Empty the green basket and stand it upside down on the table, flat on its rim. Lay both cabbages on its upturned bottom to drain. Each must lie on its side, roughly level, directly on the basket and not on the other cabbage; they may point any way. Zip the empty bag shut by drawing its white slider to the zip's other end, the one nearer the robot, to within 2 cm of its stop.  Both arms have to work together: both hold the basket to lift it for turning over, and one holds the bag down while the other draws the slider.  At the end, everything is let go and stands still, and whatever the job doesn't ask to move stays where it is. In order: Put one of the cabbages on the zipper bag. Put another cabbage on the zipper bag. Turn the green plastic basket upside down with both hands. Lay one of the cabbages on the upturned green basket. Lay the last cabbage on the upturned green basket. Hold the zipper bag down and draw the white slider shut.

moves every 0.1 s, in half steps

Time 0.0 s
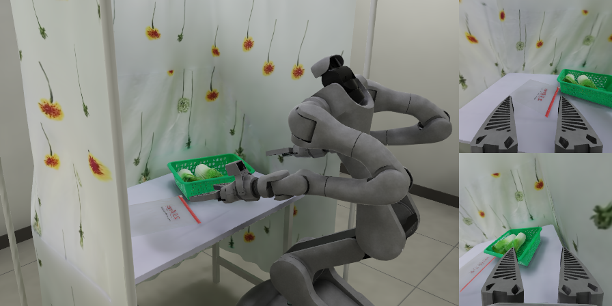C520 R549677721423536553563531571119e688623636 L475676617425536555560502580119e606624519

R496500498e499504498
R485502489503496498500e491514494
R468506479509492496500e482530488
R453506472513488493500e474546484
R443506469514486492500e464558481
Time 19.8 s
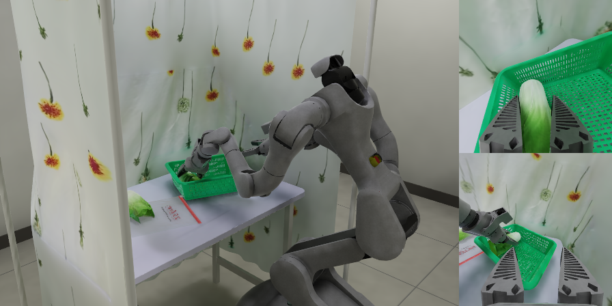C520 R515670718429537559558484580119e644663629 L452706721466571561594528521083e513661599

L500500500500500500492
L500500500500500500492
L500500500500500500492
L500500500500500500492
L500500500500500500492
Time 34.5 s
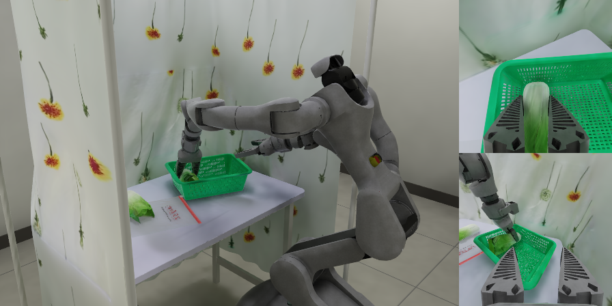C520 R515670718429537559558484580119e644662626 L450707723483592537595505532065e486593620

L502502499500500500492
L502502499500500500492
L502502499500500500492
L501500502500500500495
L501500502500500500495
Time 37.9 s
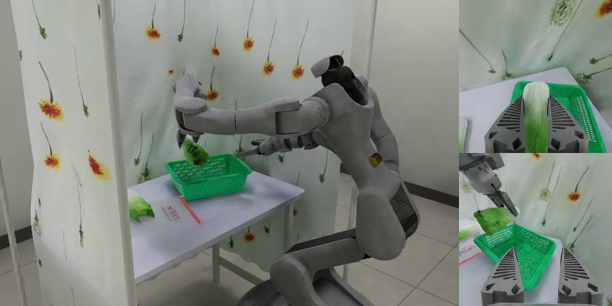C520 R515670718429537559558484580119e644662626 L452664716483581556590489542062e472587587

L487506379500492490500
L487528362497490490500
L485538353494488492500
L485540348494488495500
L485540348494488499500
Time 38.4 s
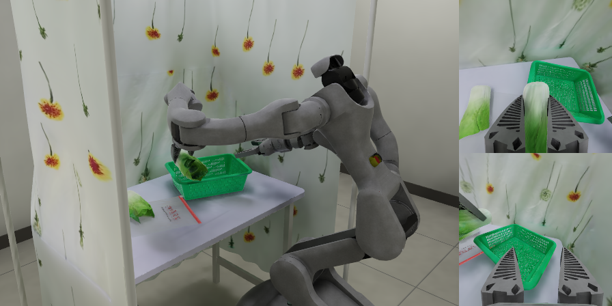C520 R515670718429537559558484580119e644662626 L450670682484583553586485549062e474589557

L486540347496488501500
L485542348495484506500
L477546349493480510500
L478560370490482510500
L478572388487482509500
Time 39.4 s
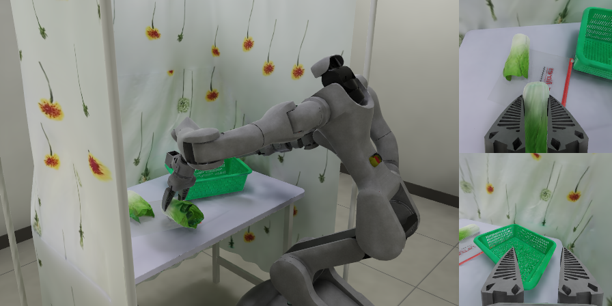C520 R515670718429537559558484580119e644662626 L444702638470591528575504567062e483594537

L499540498
L500524497
L499516498
L498510501
L498506501
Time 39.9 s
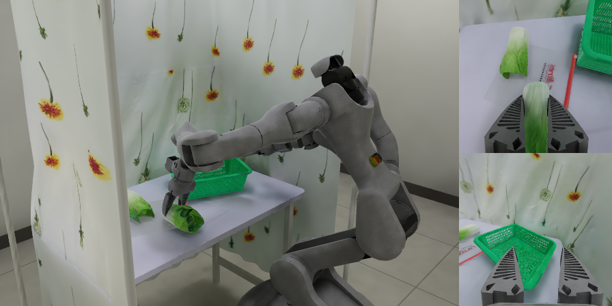C520 R515670718429537559558484580119e644662626 L444706638470592527575505566062e482597539

L497504500
L497504500
L497504500
L497504500
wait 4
L500500500500500500532
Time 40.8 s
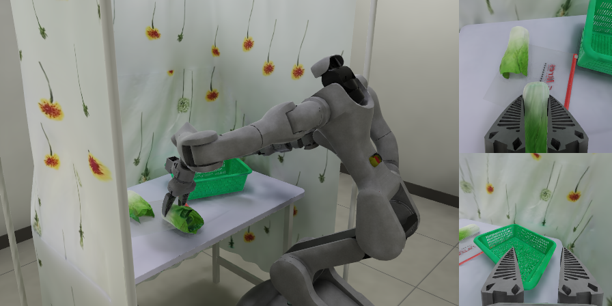C520 R515670718429537559558484580119e644662626 L444707638470592527575505566068e482597539

L500500500500500500532
L500500500500500500519
hold
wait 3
L502490499
L503480498501500502500
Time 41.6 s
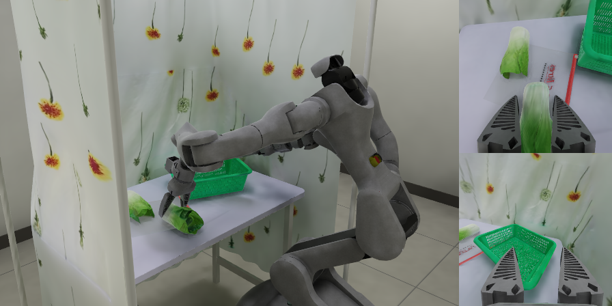C520 R515670718429537559558484580119e644662626 L444706638470591527575505566092e482596538

L500450497506502495500
L498424497510506490500
L502414506514510495490
L513416518514512499490
L538434542517516510484
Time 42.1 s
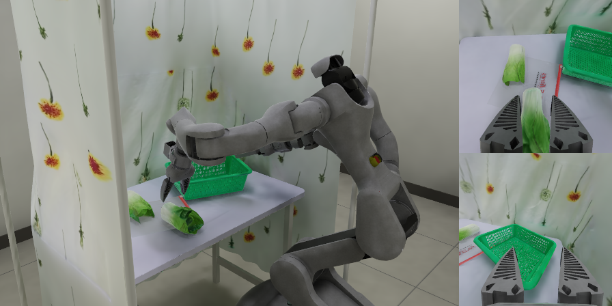C520 R515670718429537559558484580119e644662626 L446689641475589539580496561079e487590532

L553450563520520518490
L570468583522520524485
L588496585522520524490
L596512579523516518494
L588508575527512513500
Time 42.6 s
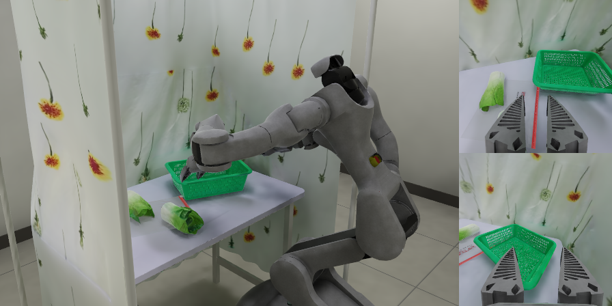C520 R515670718429537559558484580119e644662626 L461681663465571561588503548059e490594529

L571506565533502501500
L562508552538494488500
L552518531540486474495
L553534516541482461495
L556550506542478452500e524560482
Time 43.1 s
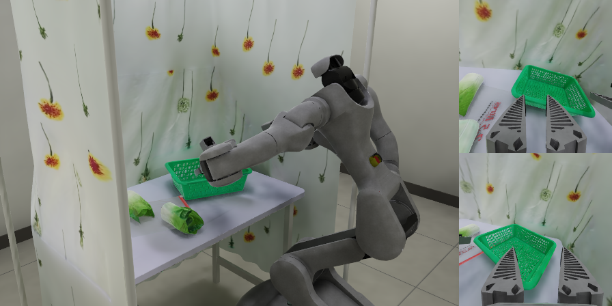C520 R515670718429537559558484580119e644662626 L473679675467550580582472551054e492604527

L553550501541478454500
L549536507540480456500
L544526510540478456500
L540520511543480457494
L540518508543480457494
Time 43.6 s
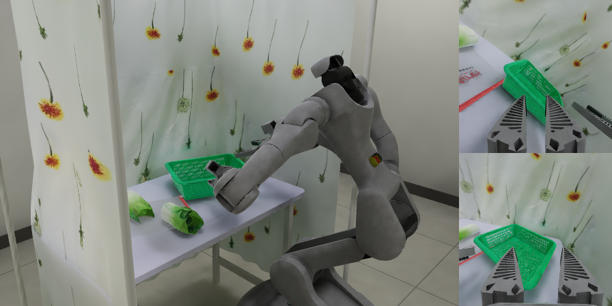C520 R515670718429537559558484580119e644662626 L484685678468530590554428543049e499625526

L537520503543482457495
L537522503545482456500e569600497
L528524505545484456500e571596503
L525528507543484454500
L512526513535486460500
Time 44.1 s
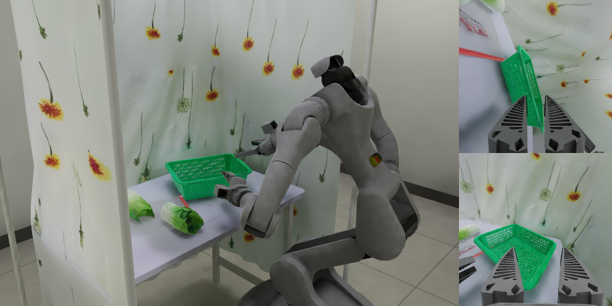C520 R515670718429537559558484580119e644662626 L492689680463507593518403514046e513647527

L501522519530490463500
L498514521520496473500
L497510520512498482500
L494500512506498491500
L496498505
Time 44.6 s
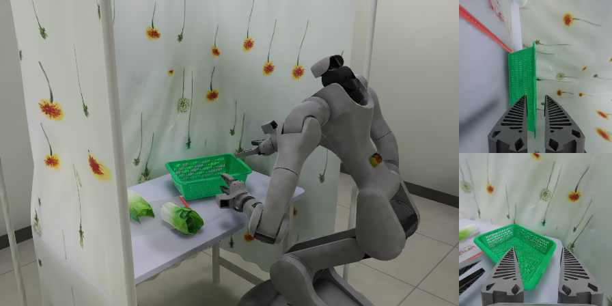C520 R515670718429537559558484580119e644662626 L491692683459501591501400502046e518654531

hold
hold
hold
hold
hold
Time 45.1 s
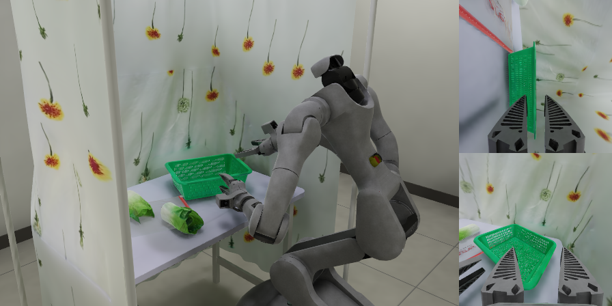C520 R515670718429537559558484580119e643662627 L491692683459501591501400502046e518654531

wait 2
R490502493499498498495
R478506486498494497495
R455510475496488495492
R437512464494484492492
R419514455495478489492
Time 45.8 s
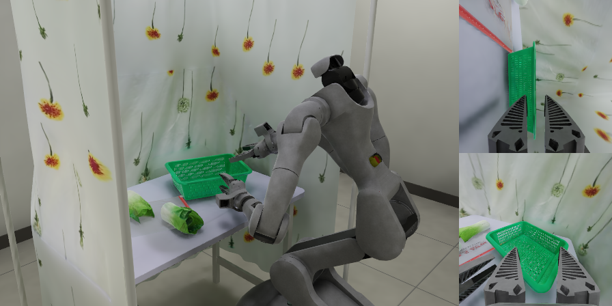C520 R505674710425544550549485586106e634667631 L491692683459501591501400502046e518654531

R406512452495476489492e392536548
R402512450495474489492e380510505
R398512443492474489492
R395516435489474488492e377482480
R391514433489474488492e379478493
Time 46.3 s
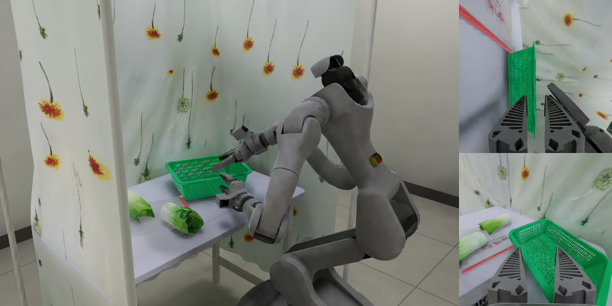C520 R482680696422556529526487596089e608669635 L491692683459501591500400502046e518654531

R393512437489474488492
R398512443490474490492
R410510454493478490492
R422508460494480492495e422474519
R443502475496488495500e445476510
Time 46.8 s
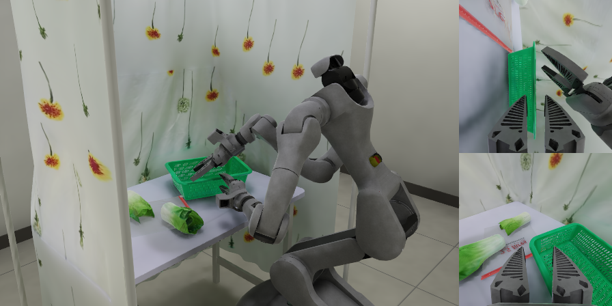C520 R460685682424565509505493600076e587664639 L491692683459501591500400502046e518654531

R461498484498492497500
R480496492
R492496499
R497496500
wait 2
R496504501 L498500504
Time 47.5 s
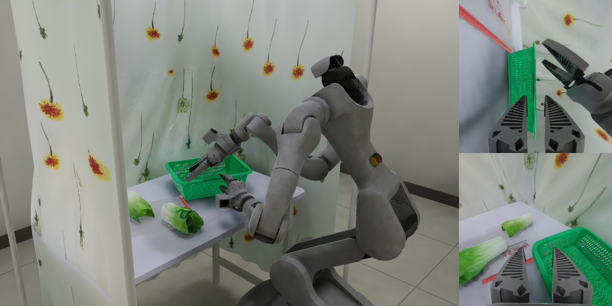C520 R457685681425566506503493600076e582663641 L491692683459501591500400502046e518654531

R493508500499500498500 L497502507
R487518499501500494500 L492502516
R481526501 L489504523
R475532503501500494500 L485504530
R473538500500500493500 L483506534
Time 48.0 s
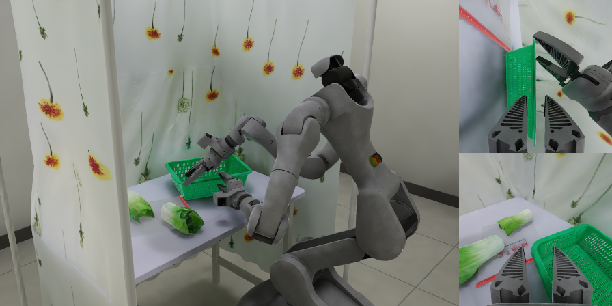C520 R453692681428569507503493600076e579661640 L488692689459501591500400502046e518656534

R473534500500500493500 L483504532
R476528500501498494500 L485504528
R481518501 L490504520
R487510502500500497500 L495504513
R493502500499500498495 L500504507500500500460
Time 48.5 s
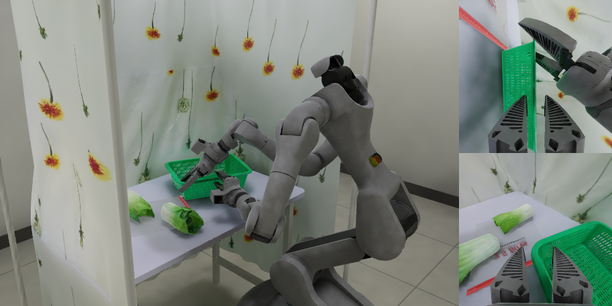C520 R449698681431572506502493600074e575658640 L485693694459501591501400501036e517658539

R496498501500500500495e498504511 L501504502500500500460
R498498501500500500492 L502502499500500500475
R501498504501500502492 L502502499500500500495
R498496501501500502492
R499500498500500500492
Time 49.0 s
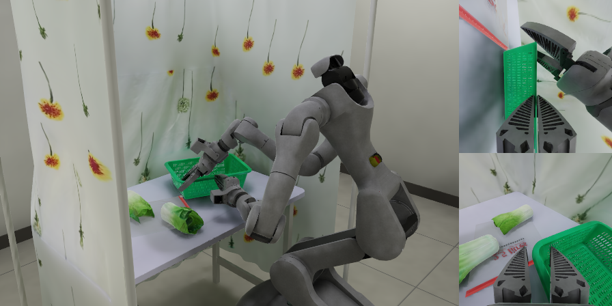C520 R448698682431572506502493600059e575658641 L485693694459501591501400501005e517659539

R499500498500500500492
R499500498500500500492
R500500497500500500492
R500500497500500500492
R500498497500500500492
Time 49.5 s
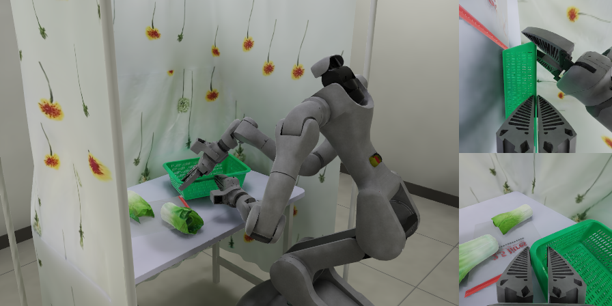C520 R449698682431572507502493600045e575658641 L485693694459501591501400501005e517659539

R500500497500500500492
R499500498500500500492
R499500498500500500492
R500500500500500500506
hold
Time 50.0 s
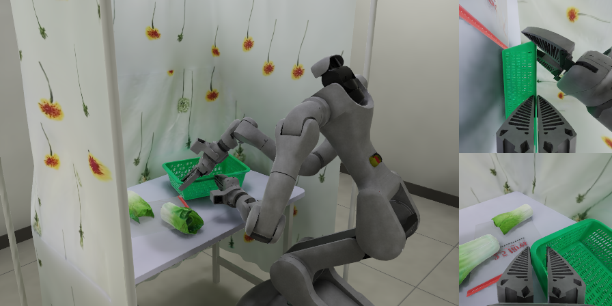C520 R449698681431572506502494600043e575658641 L485693694459501591501400501005e517659539

hold
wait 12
L504502502500500500514
L504502502500500500509
L503502500500500500507
R500500503500500500492 L494498499
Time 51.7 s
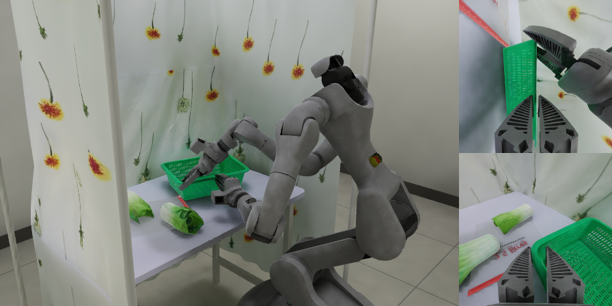C520 R449698681431572506502494600037e575658641 L486693694459501591500400501014e517659539

R500500503500500500495 L497498500
R500500503500500500492
R500500503500500500492
R500500503500500500495
R501500502500500500492
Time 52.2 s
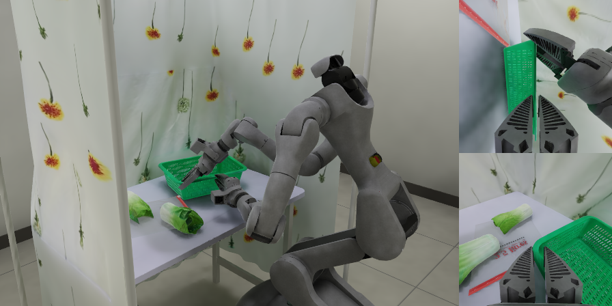C520 R448698681431572506502494600028e575658641 L486693694459501591500400501014e517659539

R500500500500500500495
R500500500500500500495
R500500500500500500495 L496498501
R500500500500500500506 L494498505500496500500
L494496505500494500500
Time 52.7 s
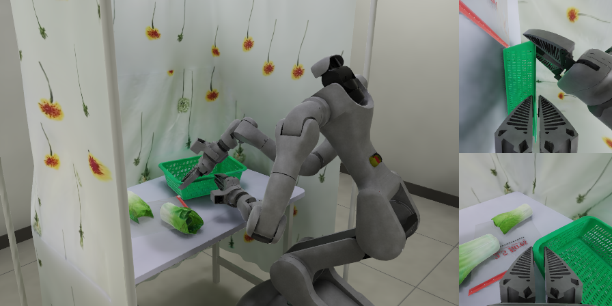C520 R448698681431572506502494600028e575658641 L485693694458501591501400501014e517660540

L495496506500494500500
L496498505500496500487
L500498503500498500487
L498492501
L498494501
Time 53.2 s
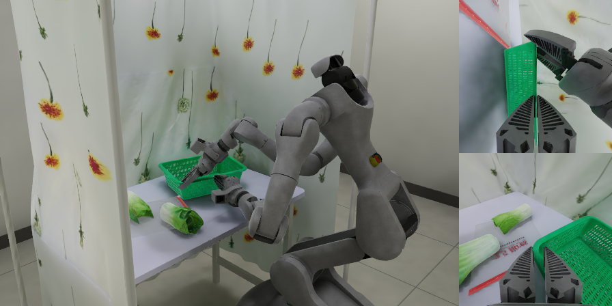C520 R448698681431572506502494600028e575658641 L484693695456502590500400502005e519661541

L498494501
L498494501
L498494501
L498494501
L498494501
L500494500
L500496500
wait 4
R500500500500500500514
R500500500500500500508
hold
L500506500
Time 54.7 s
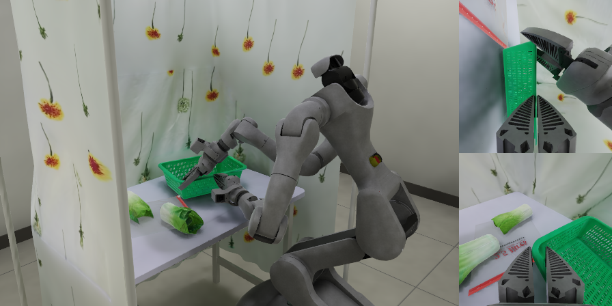C520 R448698681431572506502494600036e575658641 L485692695456500590501400501005e519661541

L500506500
L500506500
L500506500499500498514
L499506498499500498510
L500504500499500498508
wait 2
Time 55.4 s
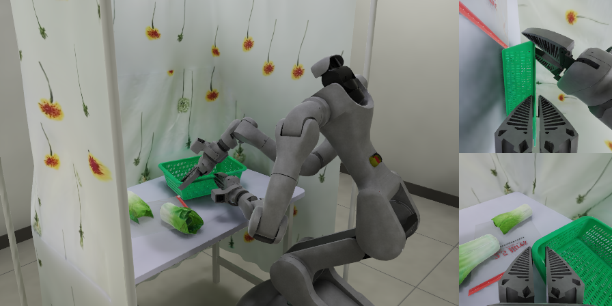C520 R448698681431572506502494600036e575658641 L484692695456501590501400502014e519661541

hold
L498500501
L496500505500496500500
L494500512500494500500
L492500516500492500500
L491500514501492502500
L493500510501494502500
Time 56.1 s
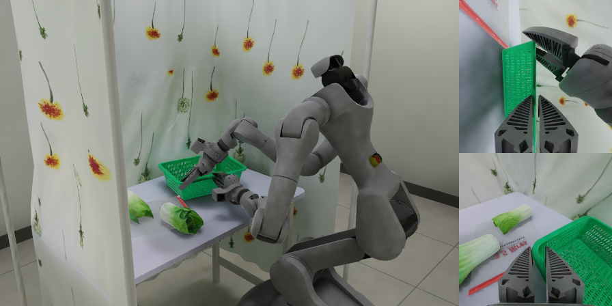C520 R448698681431572506502494600036e575658641 L483693698451501587500400501014e521664545

L496498505498498501487
L498498501498500501487
L500496500501500502495
L500498500501500502495
L500498500501500502495
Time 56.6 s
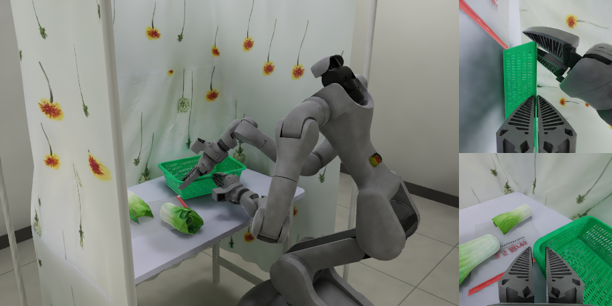C520 R448698681431572506502494600036e575658641 L482693698450501587500400502006e521664546

hold
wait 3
R500500500500500500495
R500500500500500500495
R500500500500500500495
R500500500500500500495
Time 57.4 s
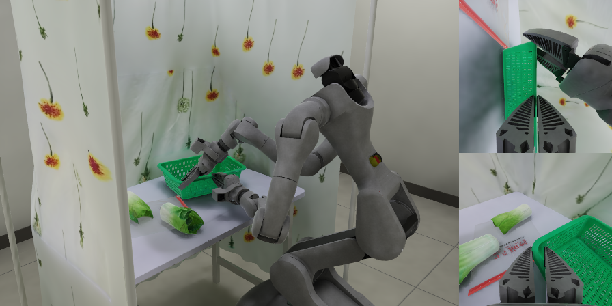C520 R448698681431572506502493600031e575658641 L482693698450501587500400501006e521665546

R500500500500500500495
R500500500500500500495
R500500500500500500507
hold
hold
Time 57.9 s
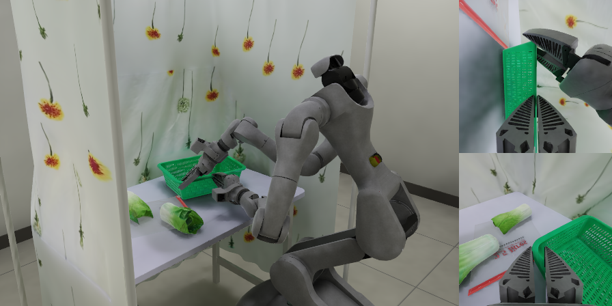C520 R448698681431572506502493600031e575658641 L482693698450501587500400501006e521664546

hold
R502494499 L503492500
R504488499 L506486501
R509472499 L508470501
R512460499 L512458499
R512444499496500505500 L514448499496500505495
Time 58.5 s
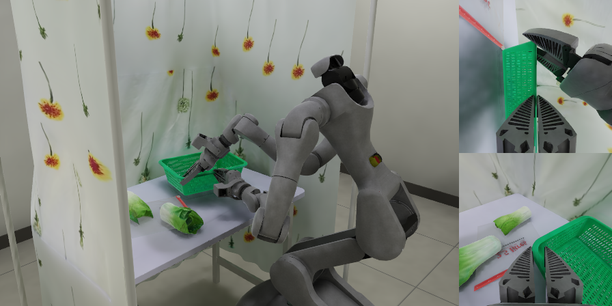C520 R450692682431572506502494600031e575659643 L484687698451502587501400503005e521664545

R513434498495500511500 L516446498494500509496
R513422498491500519500 L514446499493500517496
R516420498488502524500 L517452500489500523496
R521418502484502529500 L518458502485502528496
R523416501481500531500 L518460502483502532496
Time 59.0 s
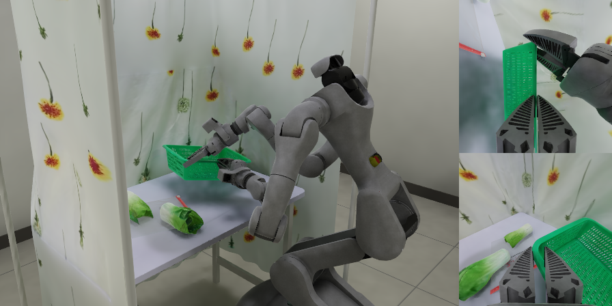C520 R454671682418557500504504600030e579660640 L488676698451501587521403513005e518663544

R526416501480500534500 L517460503482502533496
R527416503480500534500e538516485 L516458501483502532496
R532418507482502533500e538516488 L518460502483504532496
R537420510483502532500 L522462504481504531496
R536432509484502529500 L520466503483502527496
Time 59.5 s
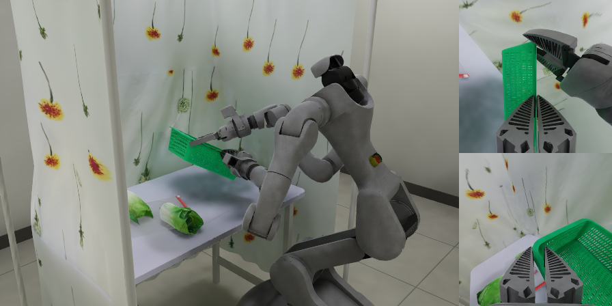C520 R461649684405530494500521598029e586662635 L492666698451502587547416528005e514660544

R530440508484502526500 L517470503486502525496
R523460505488502518500e521508495 L511478502491502519496
R517476503493500510500 L508484501494502512496
R510492500 L506494501
R503500498 L503496500
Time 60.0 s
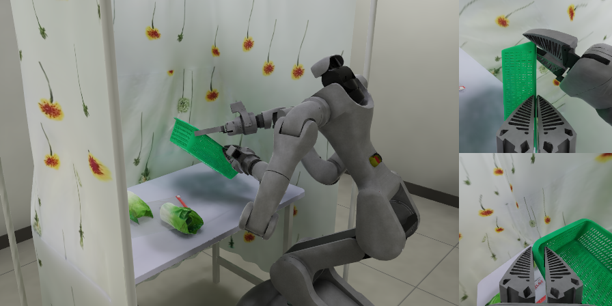C520 R465641686402518493498528596029e589662633 L494662698452502588557424532005e512659544

hold
hold
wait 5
R500502497500500500526
R500502497500500500526
R500500500500500500515
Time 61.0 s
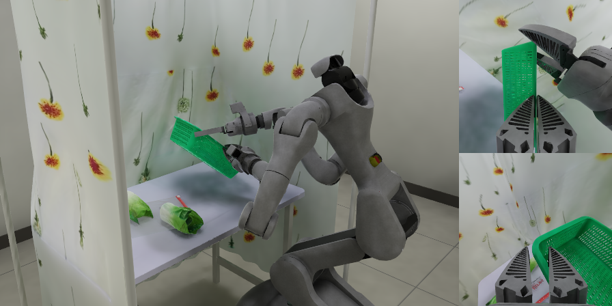C520 R465642685402519492498528596053e590663633 L495661698452501588557424532005e512659544

L500506500
L500506500
L500504500
hold
R506490501
R513484501
R529466506503502500500
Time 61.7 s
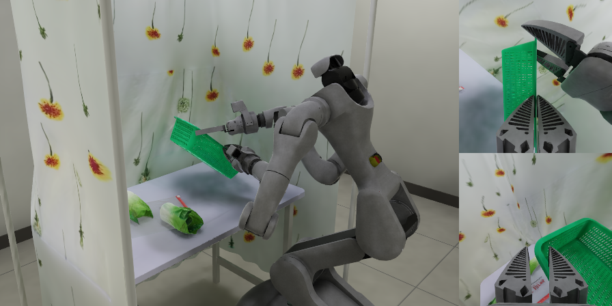C520 R467639685402518492497529596054e589663634 L495661698452501588557424532005e512659544

R540454515504504502500e506526550
R547430528509508509495e505520541 L500500500498500504496
R552416539513514511495 L500498500496500508496
R549398548516518518495 L500496500490502520496
R543388553518520524500 L498490501485502530496
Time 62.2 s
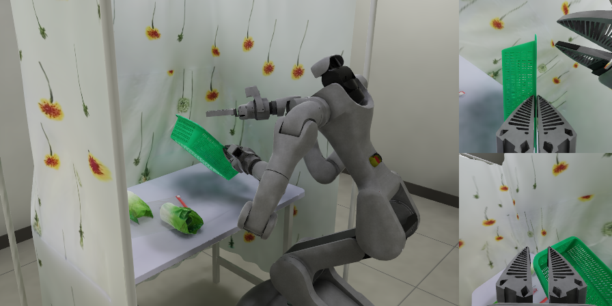C520 R478619692400508502504519598048e589665638 L495661698453501588564432536005e511658544

R542390561521524526495e511500487 L497486500481502538496
R543392563520524525495e512500489 L497484500477502544496
R546394561520524525495 L498486501475502547496
R544390562521524526500 L498488501473502551496
R546392551519520526500e505506506 L498492501472502557496
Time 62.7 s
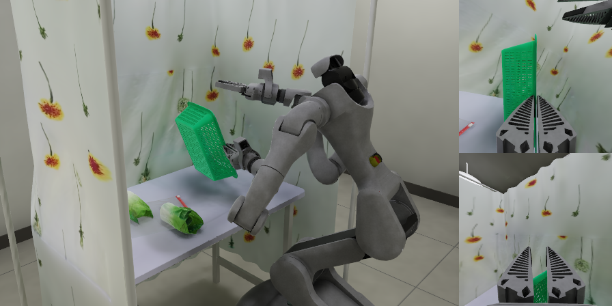C520 R489591707404483521521505598040e590663634 L495659698454501589585472545005e504652543

R547396545516520526500e504512522 L497492500472502560496
R549394534516518526500 L496496501470502561496
R550396525513514525500 L494494499470502561496
R553396519511512526500e489506523 L494494499468502562496
R553394516510512527500e489510533 L494494499471500563496e487490507
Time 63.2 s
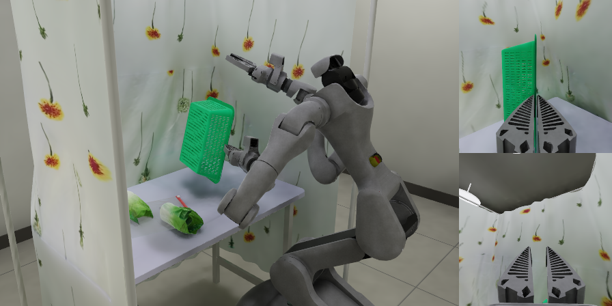C520 R500565713414459530533500595040e589664638 L495659698455501589585532542005e498647545

R552396514511512526500 L496502501471502563496e491496509
R554396513511510526500 L503518500469502559496
R554394513511510526500e469500542 L504532499467502561496
R554394513511512526500e468502555 L506538501470502561496
R547406511512512523500 L504546502470504561496
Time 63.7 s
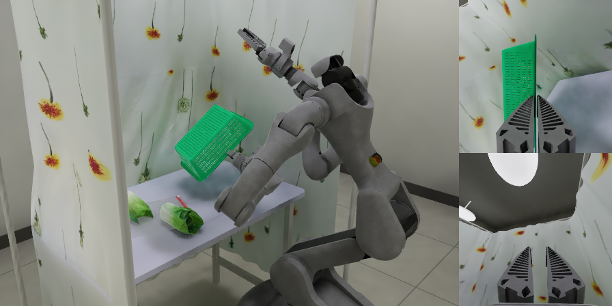C520 R513540716428439532541500591040e582665646 L499668698458503591555580523005e496647550

R540416508510508520500 L504552502467504561496
R529442506506506515500e478500545 L502550503469502559496
R522458506504504512500e492508547 L501548504472502560496
R510484503 L499546506475502550496
R503494500 L495542506476502539496e483498559
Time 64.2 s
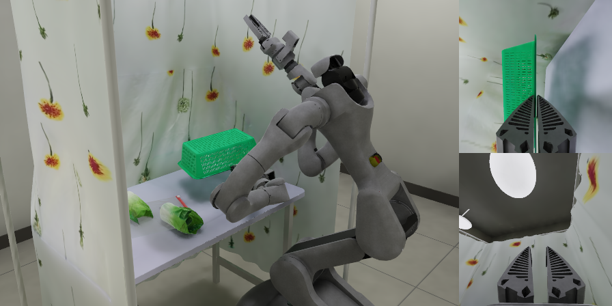C520 R519529717435431532544501590040e579664654 L503685698459509591512599495005e493649561

Re504508526 L493540507482502523496
Re506510533 L490540507485500511496
L494544505487500502514
R504498502 L495546504488500497500
R504500505 L496544501485500493506
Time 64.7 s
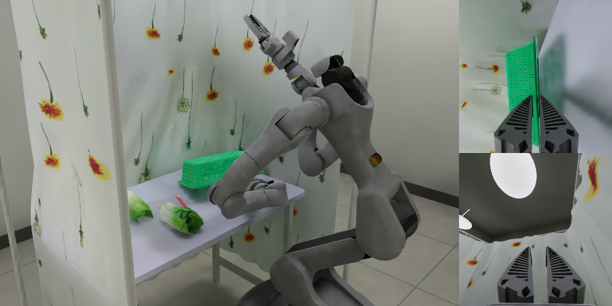C520 R518529717436431532544500590040e580666657 L502698699459520589507598481016e492649568

Re505506528 L499544498484500492500
Re508508531 L500536497483500493500e498498501
L499534496481500491500e497496502
L502528496480500490500
L502528496479500491500
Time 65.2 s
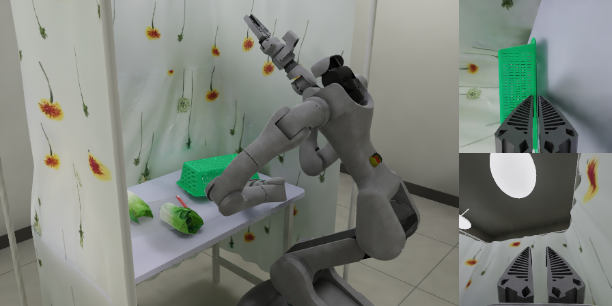C520 R519529718436431532545500590040e581667660 L503709697462539584515592464012e490647570

Re505504524 L499518498480500492500
Re504504526 L498514497481500491500e489486515
L500508493484498492500e493490507
L506504488484500492500
L508500484485500493500
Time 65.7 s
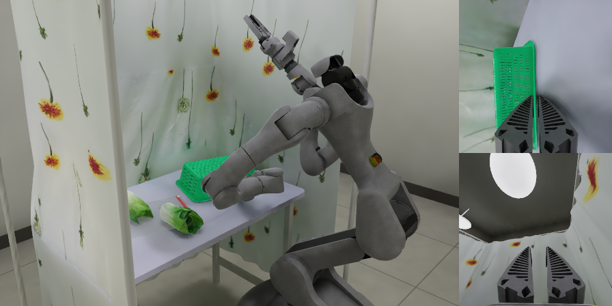C520 R519529718436431532544500590040e582667662 L505714694466556575522583449012e487643574

L502492486490500497500e494492502
Re501502519 L501492492493500497500e503504490
Re502502520 L506500491
L508502494
L503500498
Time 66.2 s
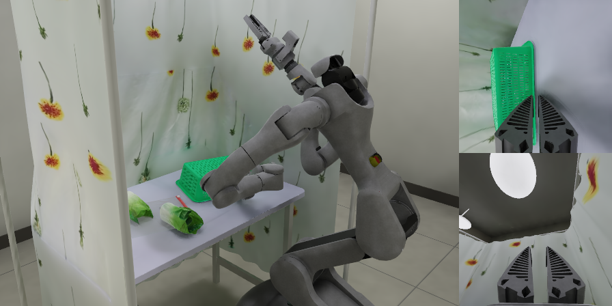C520 R519529718436431532544501590040e583668664 L505713692466560573523580445012e486643573

hold
hold
hold
hold
hold
